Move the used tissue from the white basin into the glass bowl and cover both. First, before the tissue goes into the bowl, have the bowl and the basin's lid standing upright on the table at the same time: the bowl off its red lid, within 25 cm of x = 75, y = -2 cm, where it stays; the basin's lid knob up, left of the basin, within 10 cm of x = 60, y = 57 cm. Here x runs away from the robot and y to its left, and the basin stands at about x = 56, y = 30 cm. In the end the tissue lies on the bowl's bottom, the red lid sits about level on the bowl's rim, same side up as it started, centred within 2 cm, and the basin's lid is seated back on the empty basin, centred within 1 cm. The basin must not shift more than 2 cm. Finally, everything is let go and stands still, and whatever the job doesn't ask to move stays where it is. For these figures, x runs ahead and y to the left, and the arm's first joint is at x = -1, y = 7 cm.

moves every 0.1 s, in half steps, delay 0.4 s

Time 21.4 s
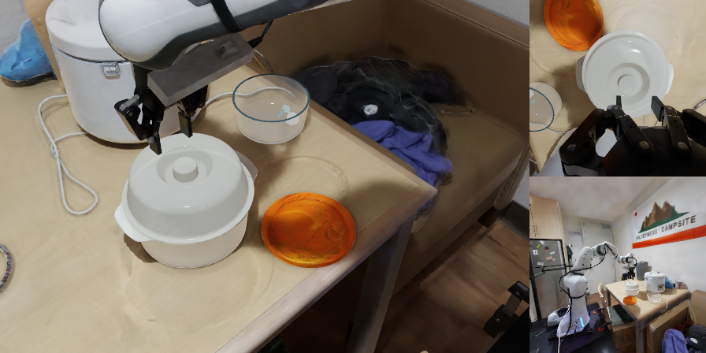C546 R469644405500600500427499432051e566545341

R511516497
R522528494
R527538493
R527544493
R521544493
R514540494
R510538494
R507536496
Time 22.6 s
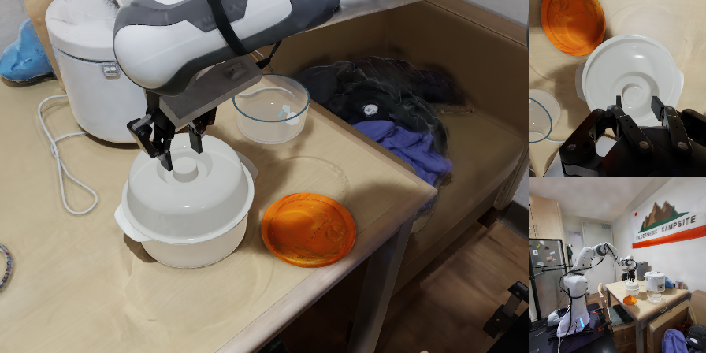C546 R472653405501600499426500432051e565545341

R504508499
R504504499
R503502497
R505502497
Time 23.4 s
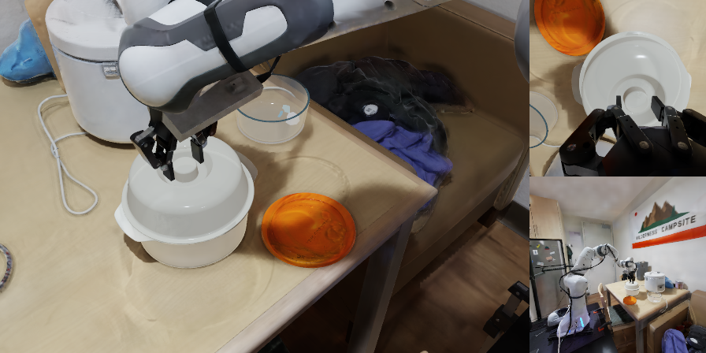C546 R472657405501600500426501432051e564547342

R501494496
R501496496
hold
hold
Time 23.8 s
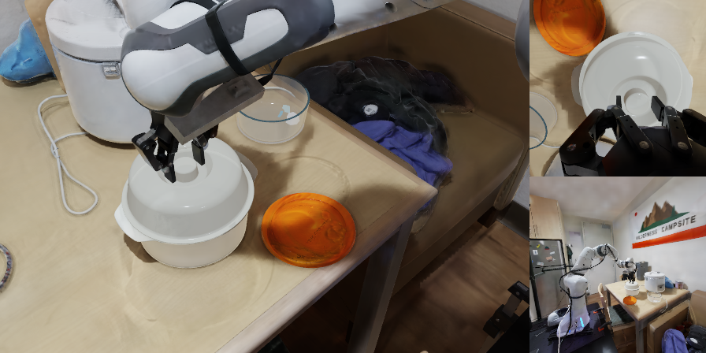C546 R473658405500600500427500432051e564546341

hold
hold
hold
R499500502500500500460
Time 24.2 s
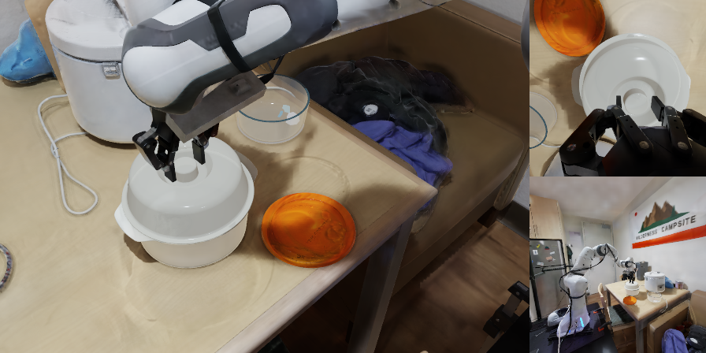C546 R473657404500600500427500432051e565546341

R499500502500500500460
R499500502500500500460
R499500502501500498461
R499500502501500498462
R499500502501500498462
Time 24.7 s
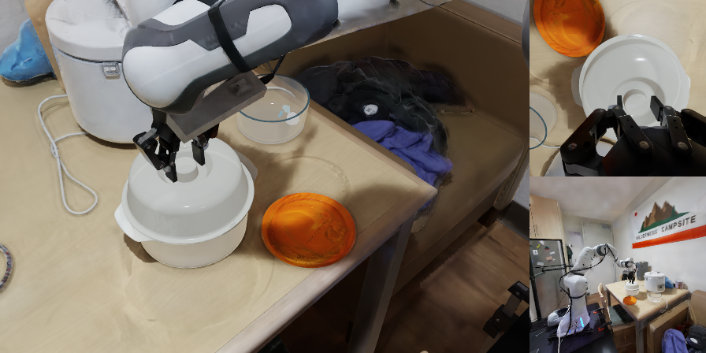C546 R473657404500600499427500432039e565546341

hold
hold
hold
hold
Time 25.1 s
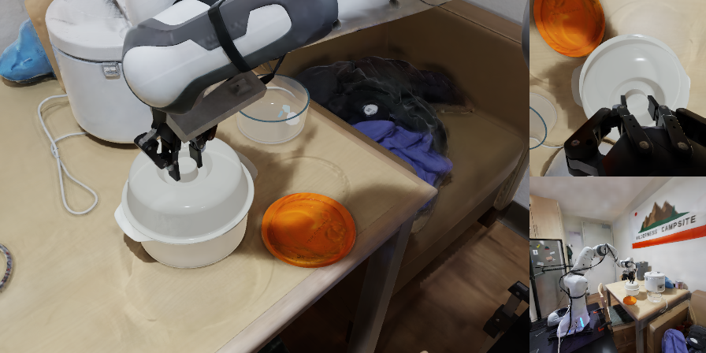C546 R473657404500600499427500432038e565546341

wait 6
R497502503
R497502503
hold
hold
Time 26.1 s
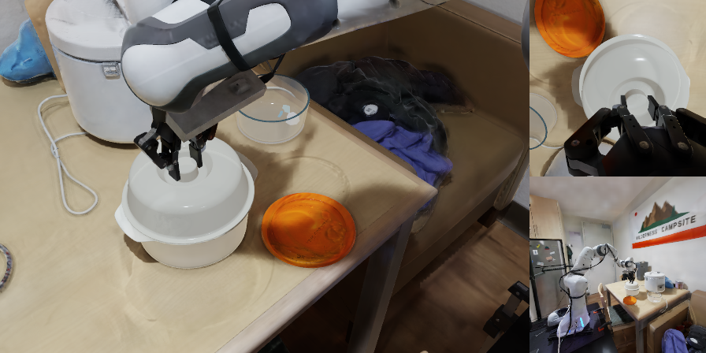C546 R473657404500600499427500432038e565546341

hold
hold
hold
R495476495
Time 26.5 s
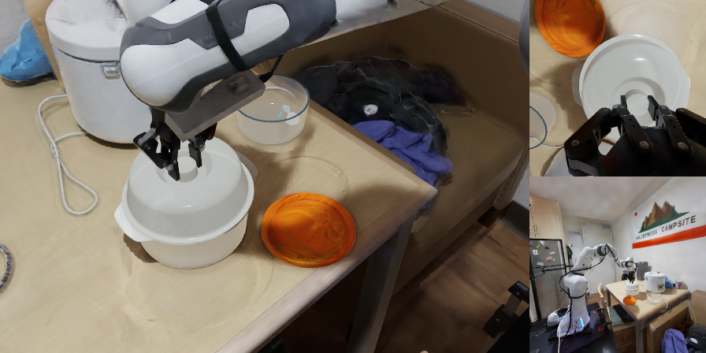C546 R473657404501600499427500432038e565546341

R492450490
R459444452
R432446415
R407462379
R393478359
R386490357
R384500364
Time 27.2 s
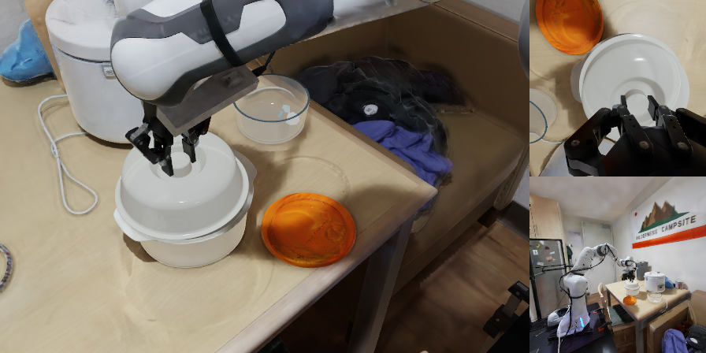C546 R466651399501600500427501431038e563547338

R383504373
R380504376
R385514383
R387524390
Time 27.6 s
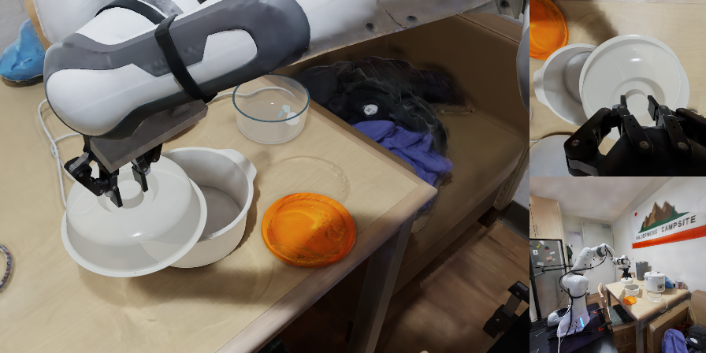C546 R452649378501600500428501431038e558549333

R413560422
R440592455
R464616486
R479624502
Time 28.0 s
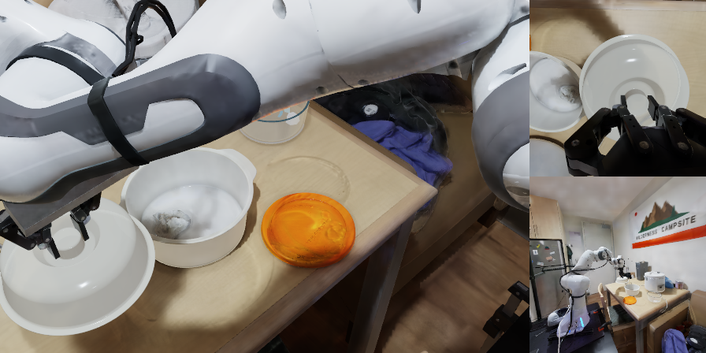C546 R436650359501600500428501431038e550559328

R483604508
R486582506496502505490
R486552505496502505490
R487532503496502507490
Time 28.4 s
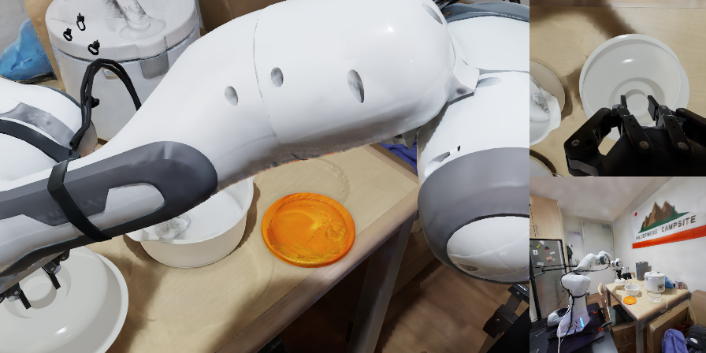C546 R430666352503600501428503431038e543570326

R487512501496502507490
R492508498496502505490
R494508498495502505490
R495508496495502503490
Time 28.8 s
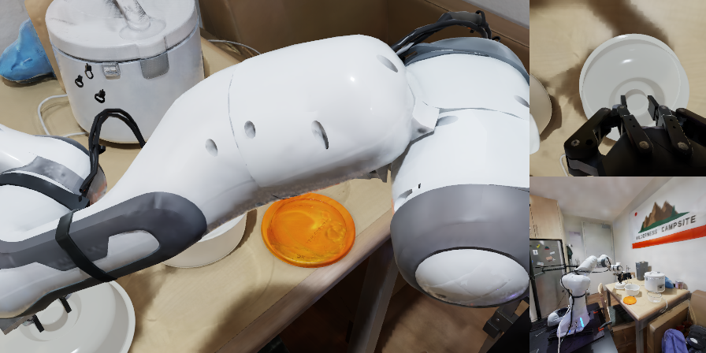C546 R430677353502600502428503431038e541576327

R495508496495502503490
R495508496495502503490
R495506496495502503514
R496506499497502503514
R498504499498502501514
R501502498499502502508
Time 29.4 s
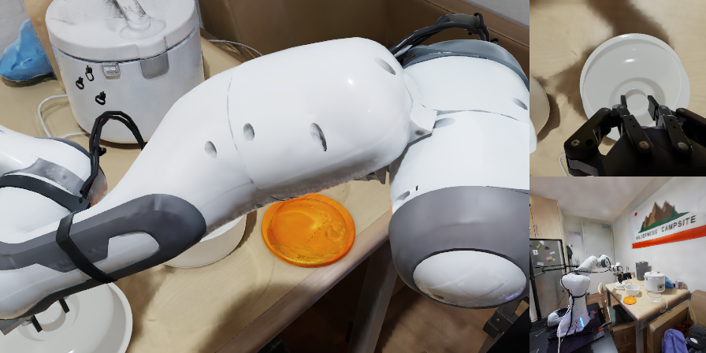C546 R429678353502600501428502431038e541576327

R501496498
R501496498
R503496497
R505496497
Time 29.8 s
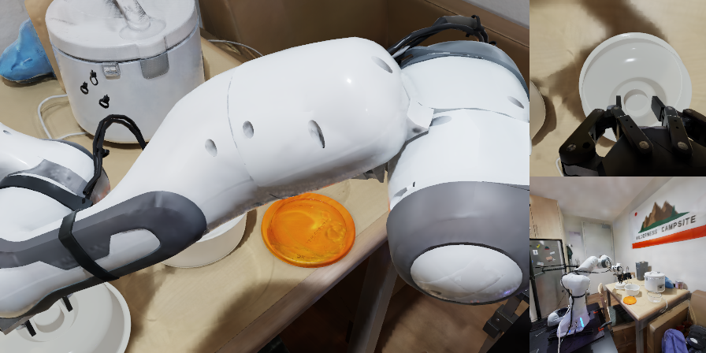C546 R429679353500600500427500432052e541577328

R505496497
R505496497
R505496497
R505496497
R505496497
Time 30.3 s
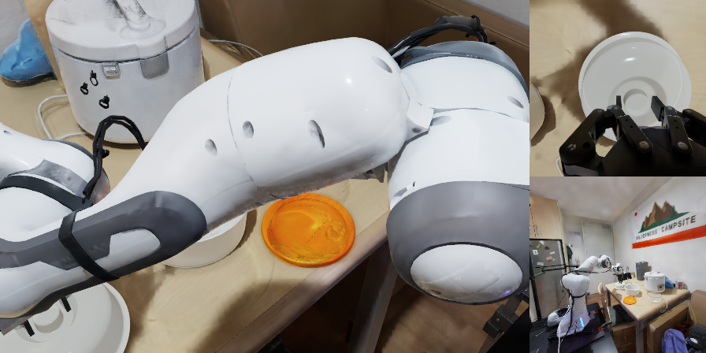C546 R428679353500600500427500432051e541577328

R505496497
R504496499
R502496499
hold
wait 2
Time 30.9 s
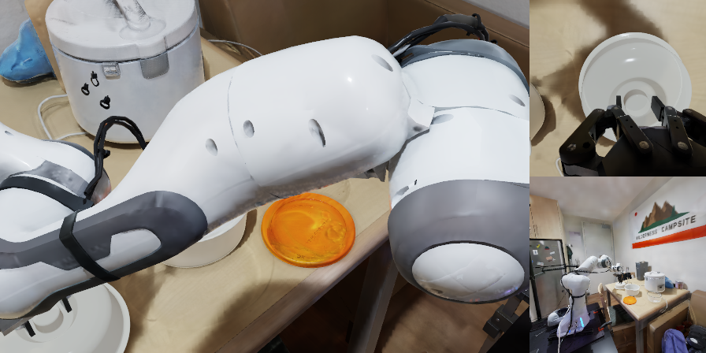C546 R429679353500600500427500432051e541576328

hold
hold
R499472504
R501444504
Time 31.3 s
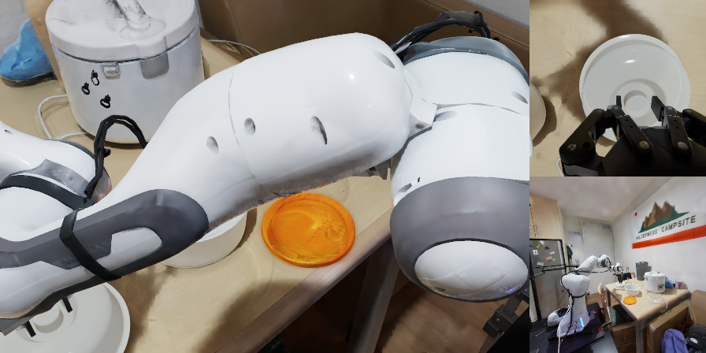C546 R429678353500600500427500432051e541575328

R513406526
R530378550
R560398593499498496510
R582428626497498495510
R598470651497496495514
R604498659495494495506
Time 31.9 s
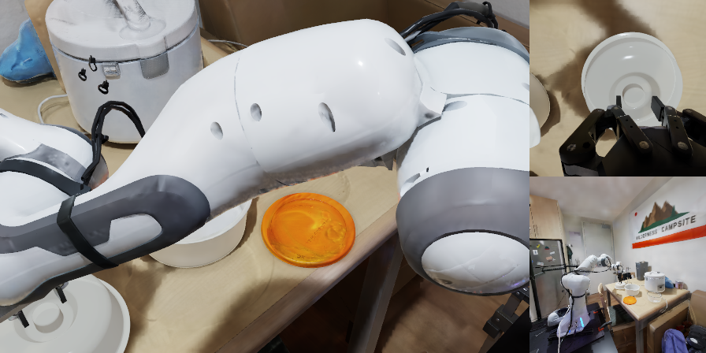C546 R428669355498600501426499433051e543571329

R602510657497494497513
R596512651496494499508
R594514635498494501506
R593514623498492501500
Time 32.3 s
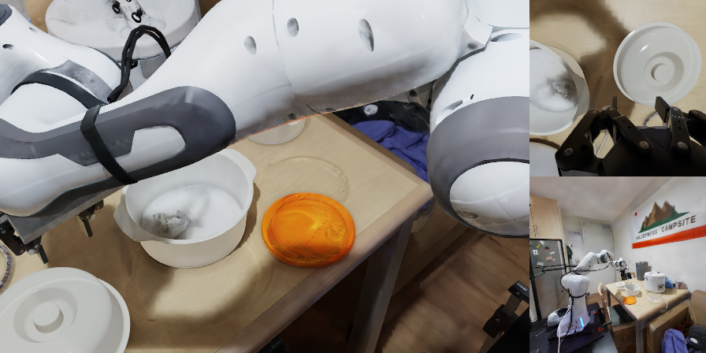C546 R440659376500600501425501434068e549563334

R578514594499492502500
R566514570499492502500
R538508535499492504500
R516502511499492504500
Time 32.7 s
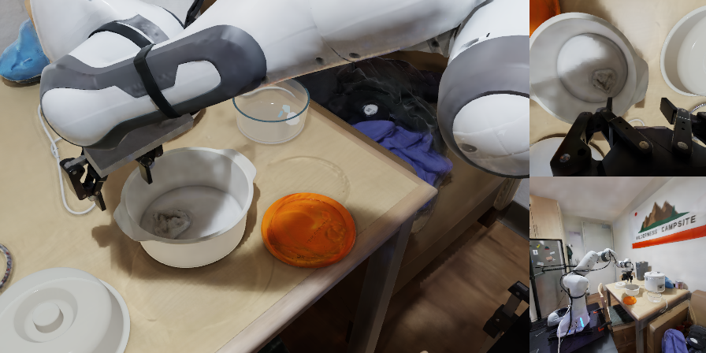C546 R455662399501600500425501434076e554559342

R501498498499492502500
R495496496499494502500
R493496496499494502500
R494496498499494502500
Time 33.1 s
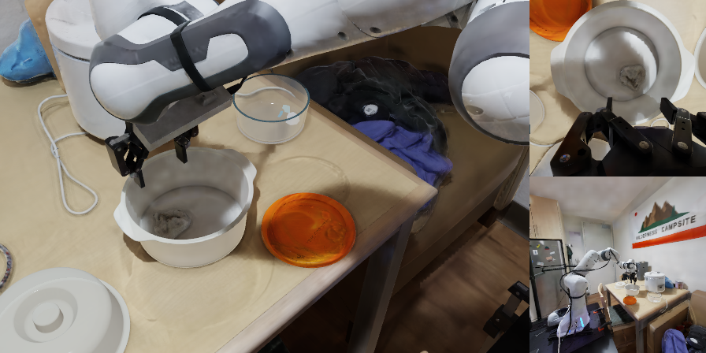C546 R463664409501600500425501434076e557557346

R494498498499494502500
R496498499
hold
hold
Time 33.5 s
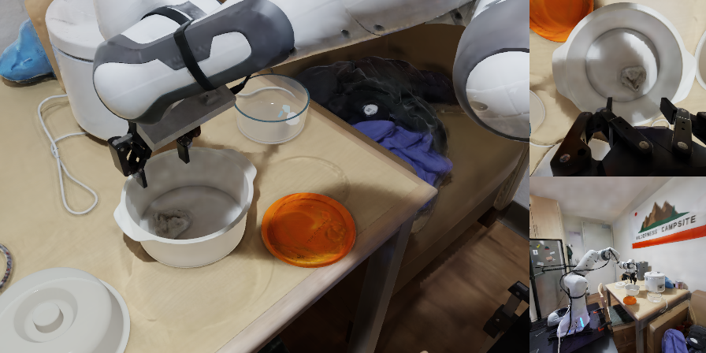C546 R463664408501600500426501433076e557556345

hold
hold
R507500489500488500500
R513500477502478499500
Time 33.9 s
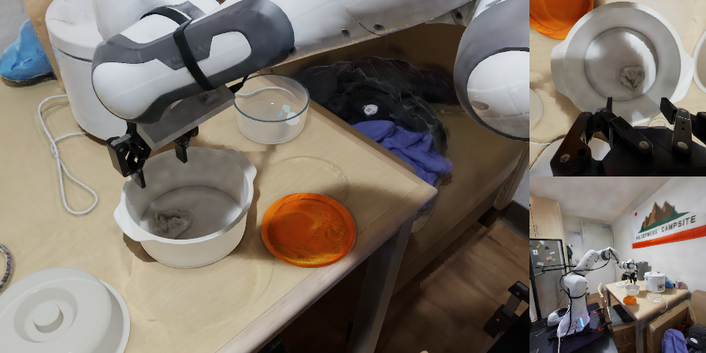C546 R463663408500600500427500432076e557556345

R523498454505458497490
R533494439509442496490
R543492427514430495485
R551490419516422494494
R557488414516420494488
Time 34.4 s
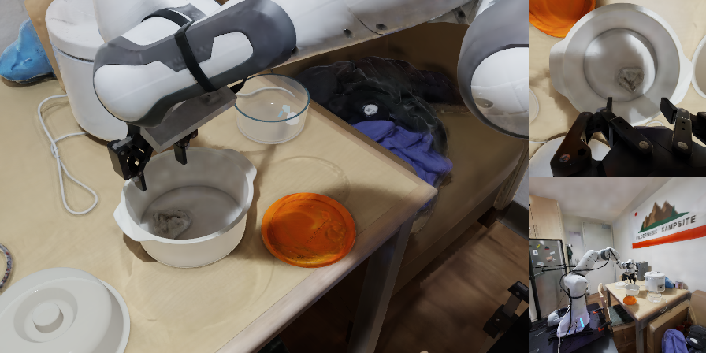C546 R463664405500600500434500425073e559554344

R559488413516418494494
R557490420516420494485
R555492428516422494490
R543508450512440495492
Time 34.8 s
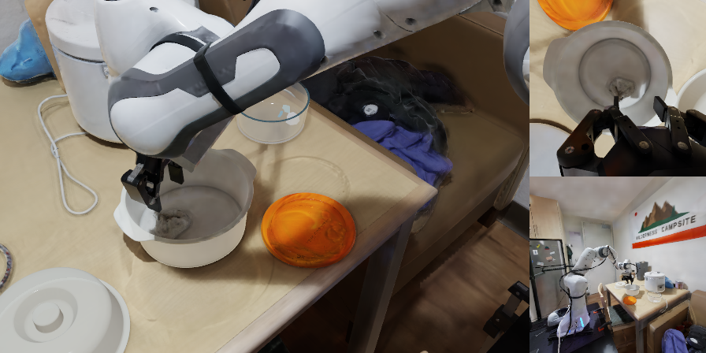C546 R467664394500600505465505406058e563547340

R534524468509458496500
R521542491507476498500
R510554509506488500500
R502552517506494500500
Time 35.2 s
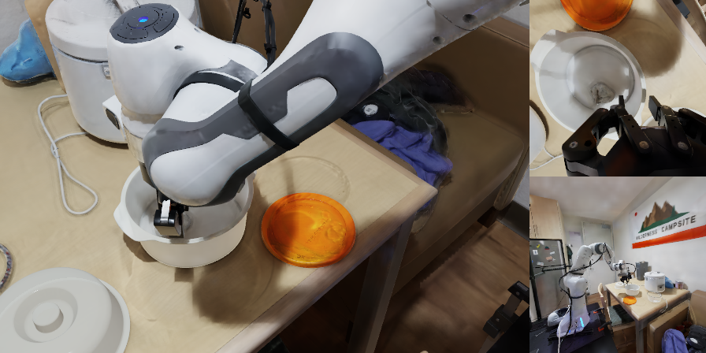C546 R474664381499599511503511401043e569540335

R494550521506496500500
R491536525
R489522524
R487510523
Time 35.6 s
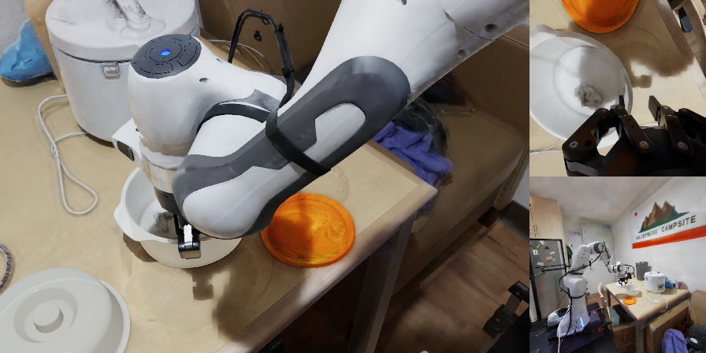C546 R477670378498599511513511401043e570539334

R488504522
R488502520504500499460
R488504513502500499460
R490504508501502498460
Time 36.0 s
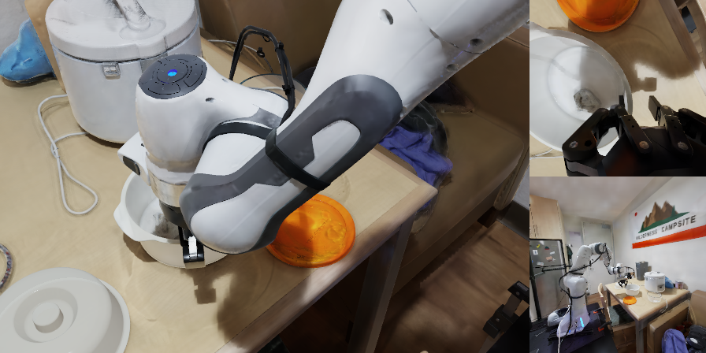C546 R478674379498599512514512402043e568541335

R494504500501502498469
R499502498501502498479
R503500497501502498488
R505500495499502498489
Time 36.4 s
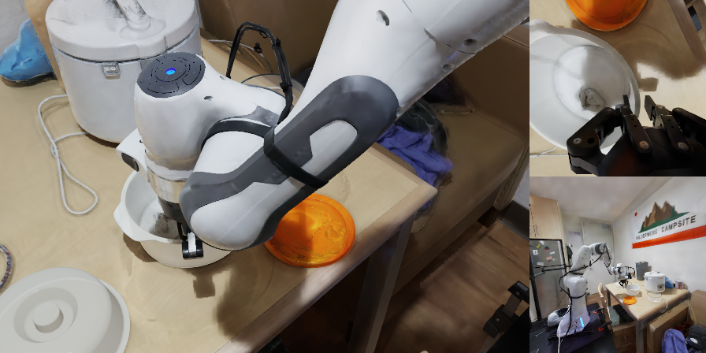C546 R476674381498599514514514402021e568541336

R505500495499502498489
R505500495499502498489
R505500495
R505500497
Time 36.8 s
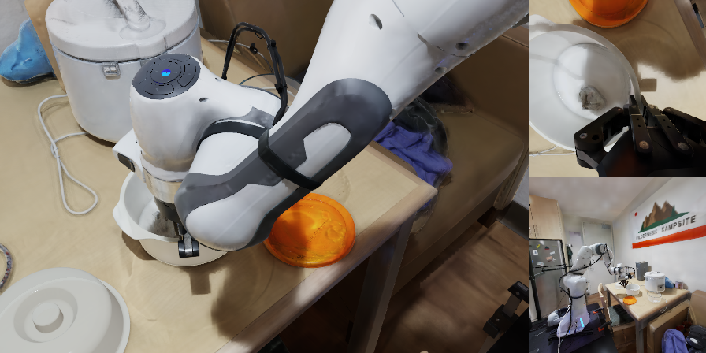C546 R475674381498599514514514402011e567542336

R505502497
R505502497
R505502497
R505502497
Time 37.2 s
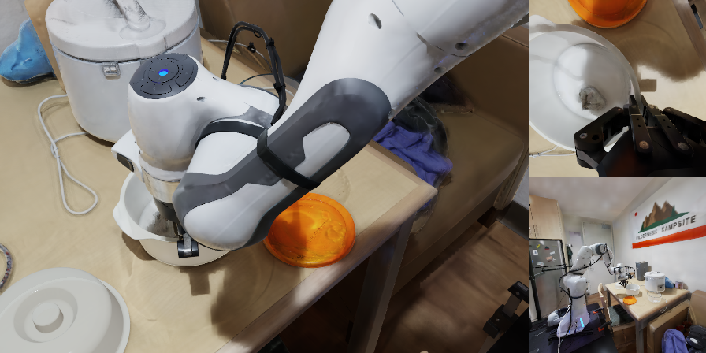C546 R475674381498599514514514402011e567542336

R505502497
R505502497
R505500497
R505500497
R503500497
R503500497
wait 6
R494500490500510500490
R486498482500520500490
R478498475499530502490
R470498473499536502490
R461498475501540502490
R456498480501542502490
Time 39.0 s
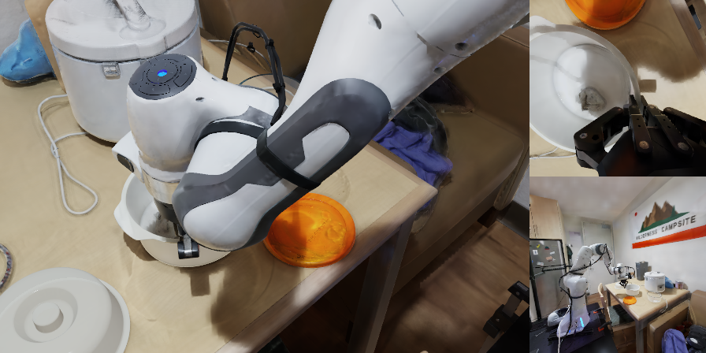C546 R476674380500599513510513401011e566542335

R448498486503544503490
R445500489503544503490
R443502495503542503490
R445502497503540503490
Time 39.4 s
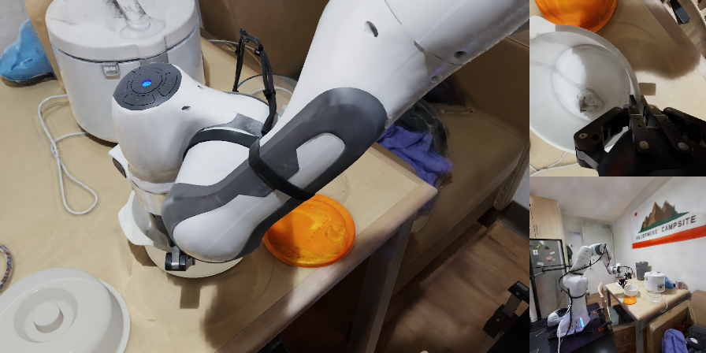C546 R475674374503599512491512401011e565542333

R453502506503528503490
R460502510503516503490
R467502514503506503490
R471502515
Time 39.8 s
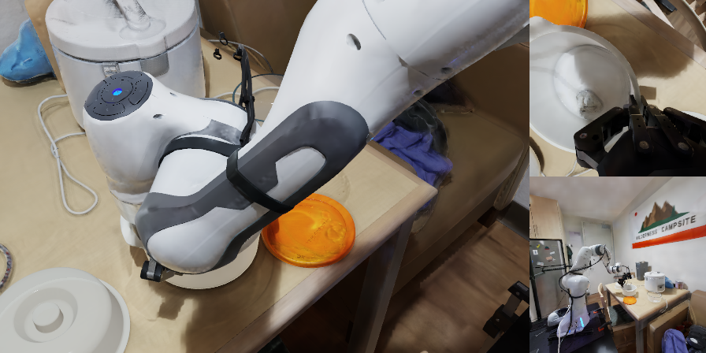C546 R471674370506599512470513405011e563544331

R473500515503502503530
R473500515503500503530
R475500514503500503529
R480500511503498503519
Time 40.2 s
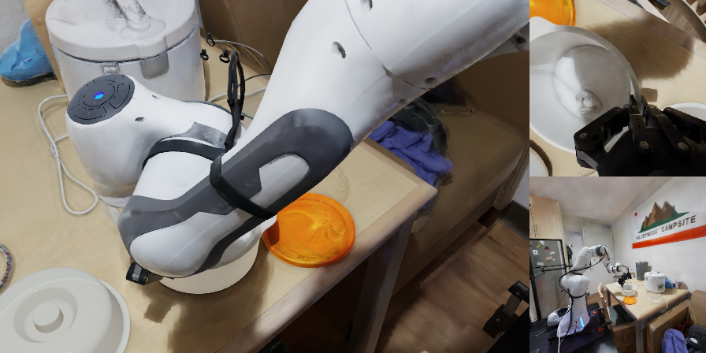C546 R469674370507599511464513407011e561546330

R486498506501498502510
R493496502
R498496501
hold
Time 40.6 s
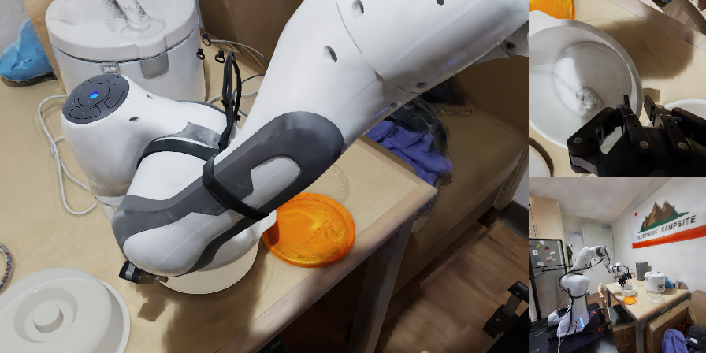C546 R467675371506599512463514408039e559547330

hold
hold
hold
hold
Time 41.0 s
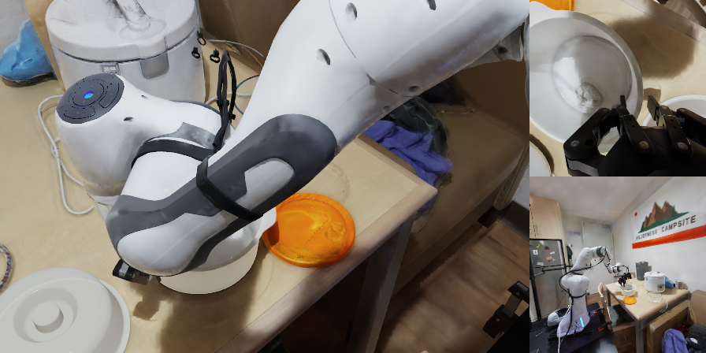C546 R465674372506599513463514408040e559548330

hold
R501474496
R500452492
R500430500
R503418505496498501500
R506434537491492502517
R508458569485486502517
R512482594481482501534
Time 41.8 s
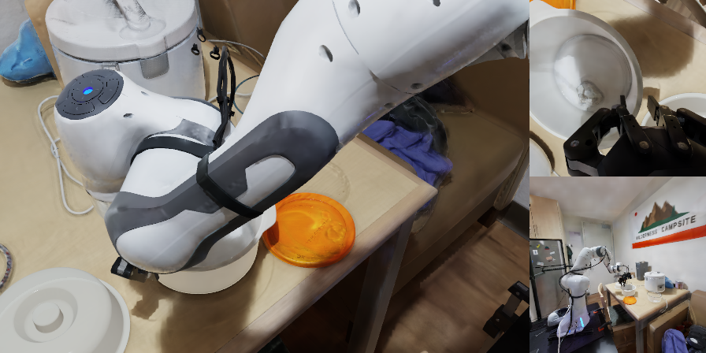C546 R465671372505599513464514408040e560546330

R508500606479482502524
R500506589481484503516
R492512566485486502507
R487512534489490501500
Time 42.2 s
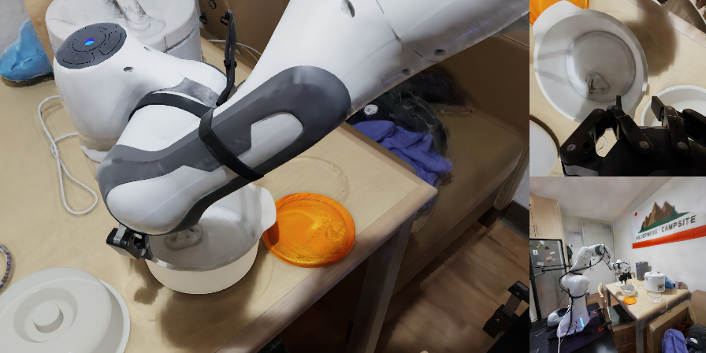C546 R465662379502600509469509405059e563544333

R485510508492494500500
R485506494494498498500
R488504492
R491502495
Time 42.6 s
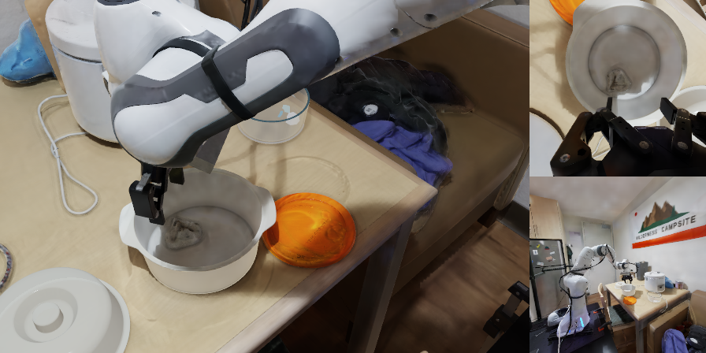C546 R467662393500600502476502403076e564546339

R494502498
R496504501
R498504501
hold
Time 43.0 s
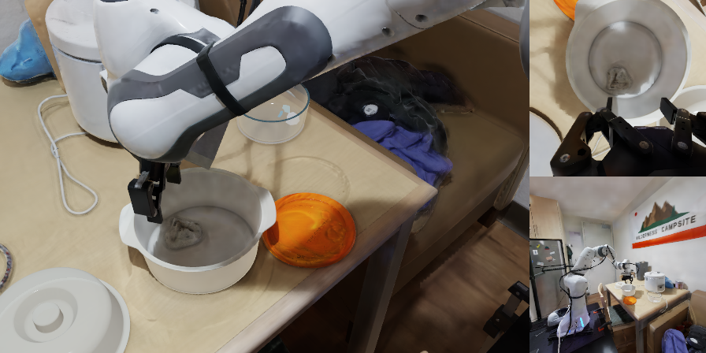C546 R466663392500600501477501403076e563547340

hold
hold
hold
hold
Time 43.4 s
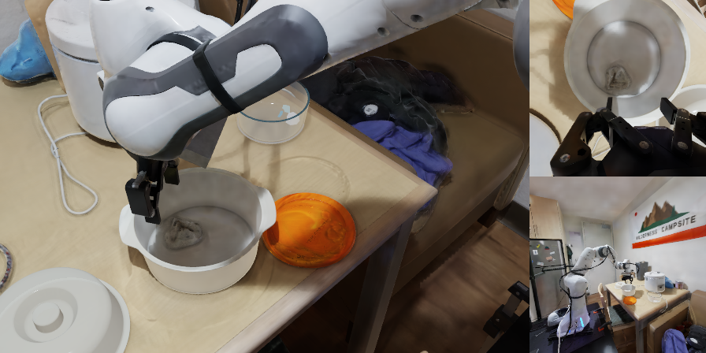C546 R465663392500600500477500403076e562548341

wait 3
R509524511500494500500
R517548521500490500500
R525580532500484500500
R524602540501480502500
R518610532501484502500
R509608519501488502500
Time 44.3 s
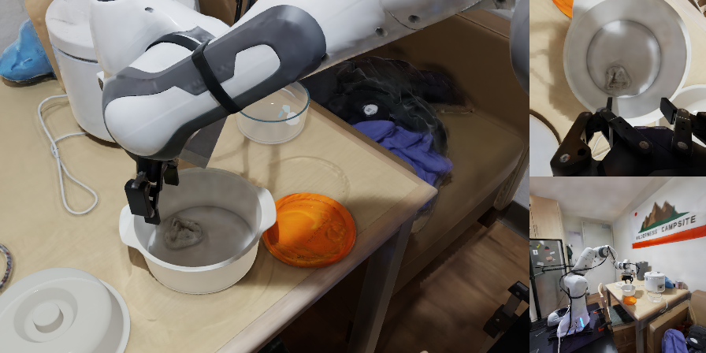C546 R466665393501600499478499403076e562550342

R502590509503492503500
R495570503503494505500
R493550502503494505500
R493538504503494505500
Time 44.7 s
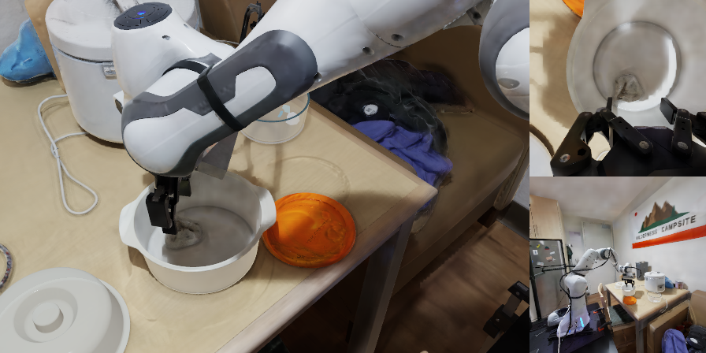C546 R470679397502600498483499401076e559554346

R494530507503494503500
R494526509503494503500
R494520509503494503500
R492512508503494503500
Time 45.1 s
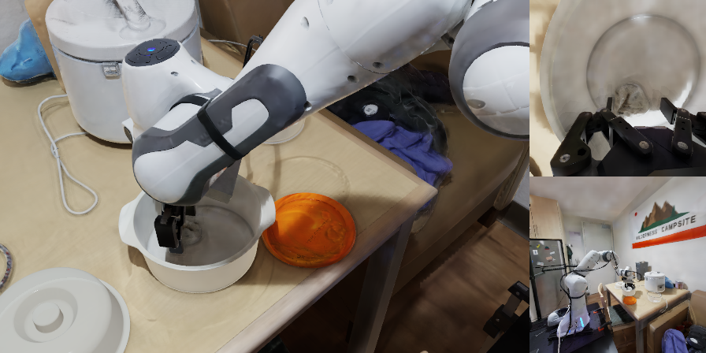C546 R470689397502600499484499401076e557559348

R492508508503496503500
R494508509503496503500
R494508509503496503500
R494508509503496503500
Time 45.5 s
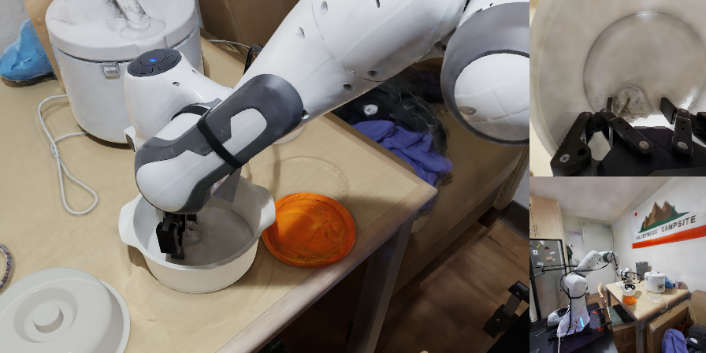C546 R470691397502600498484499401076e556560348

R494508509503496503500
R496508507
R498508506
R501508504
R503508503
R503508503
